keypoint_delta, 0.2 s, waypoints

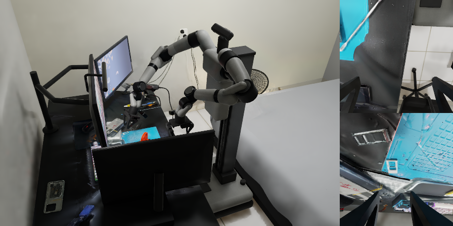R -262 1012 1345, -41 87 -28, 57 0 -82, 38. L 52 935 1163, -1 100 -1, 93 1 37, 89. Camera 1070, 0 56 83, 100 0 0

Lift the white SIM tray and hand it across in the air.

R500500500497500504502500496
